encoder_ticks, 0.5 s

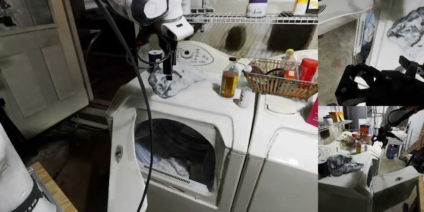R joints -3 -3 -3 -127 12 138 49, 579 -31 183, 25 13 -96, 85 46 28, 89. Camera 38 -449 452, 63 57 -52, 65 -76 -3
2019,2015,2013,602,2182,3614,2604,89

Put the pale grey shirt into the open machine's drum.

2120,2110,2014,652,2392,3777,3015,89
